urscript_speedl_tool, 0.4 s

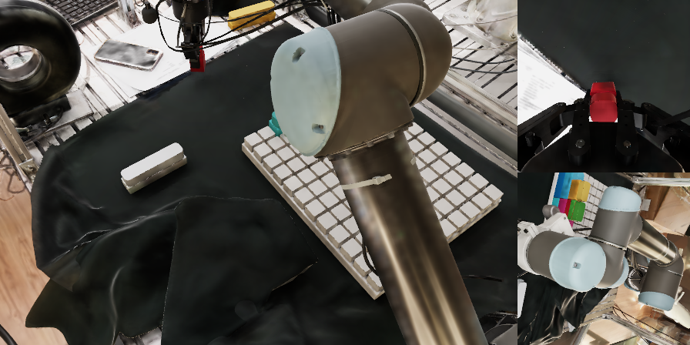R -128 659 811, 0 100 0, -9 0 -100, 32. Camera 716, 1 80 60, 100 -2 0

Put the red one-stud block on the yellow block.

speedl(in_tool([0.033, -0.003, -0.026, 0.01, 0.00, -0.07]), a=5)
rq_move(255)
